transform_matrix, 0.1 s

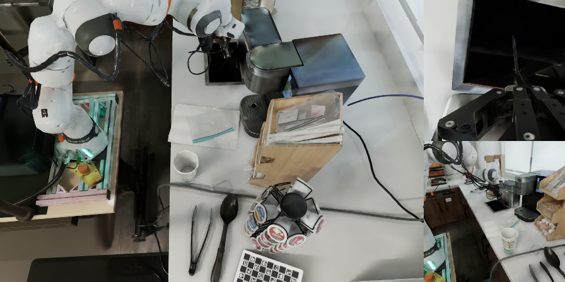R 612 299 85, 17 4 -98, -15 99 1, 2. Camera 473 -572 1002, 4 45 -89, 100 -8 0
matrix: -0.974 -0.150 0.169 0.612 -0.145 0.989 0.040 0.299 -0.173 0.014 -0.985 0.085; gripper: 0.002

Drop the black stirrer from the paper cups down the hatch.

matrix: -0.976 -0.149 0.161 0.613 -0.146 0.989 0.035 0.298 -0.164 0.010 -0.986 0.085; gripper: 0.000
